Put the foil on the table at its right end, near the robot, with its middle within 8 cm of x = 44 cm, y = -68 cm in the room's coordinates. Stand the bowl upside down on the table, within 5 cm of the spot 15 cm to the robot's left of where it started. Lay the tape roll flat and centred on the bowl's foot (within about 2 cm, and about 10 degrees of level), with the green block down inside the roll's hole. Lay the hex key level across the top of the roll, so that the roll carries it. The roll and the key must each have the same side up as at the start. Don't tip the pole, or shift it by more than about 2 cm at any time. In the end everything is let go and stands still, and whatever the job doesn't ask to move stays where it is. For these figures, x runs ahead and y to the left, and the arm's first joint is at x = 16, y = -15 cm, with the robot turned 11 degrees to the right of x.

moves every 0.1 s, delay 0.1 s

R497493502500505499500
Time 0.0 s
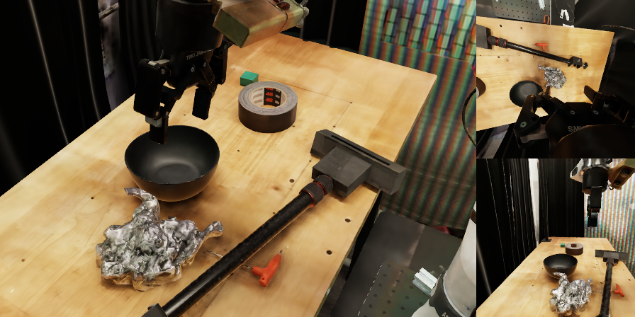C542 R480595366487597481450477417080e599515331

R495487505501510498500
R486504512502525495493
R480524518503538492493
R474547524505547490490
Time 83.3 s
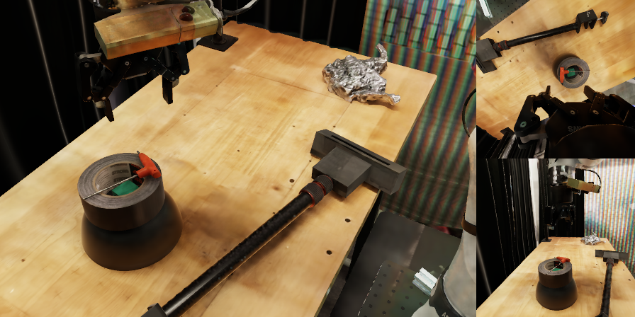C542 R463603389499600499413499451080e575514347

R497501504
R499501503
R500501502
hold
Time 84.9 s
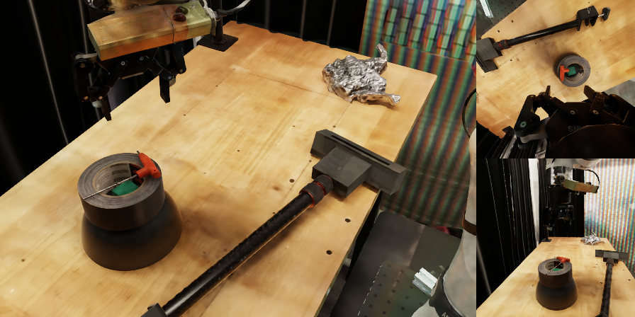C542 R462604390501600500412500452080e573514347

done
